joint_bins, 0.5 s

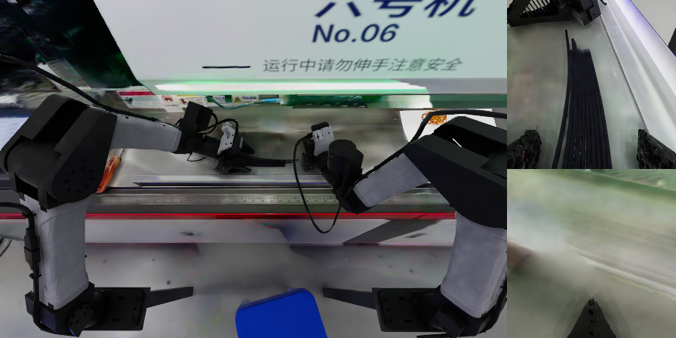R joints 30 127 42 64 9 1, 437 -144 14, 88 32 -35, 36 -93 6, 0. L joints -24 134 78 -1 62 55, 370 31 13, -13 -91 -40, -99 15 -2, 63. Camera 55 12 560, 46 1 -89, 0 -100 -1

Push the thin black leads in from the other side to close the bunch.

127 127 128 126 127 128 0 128 128 128 128 128 128 174
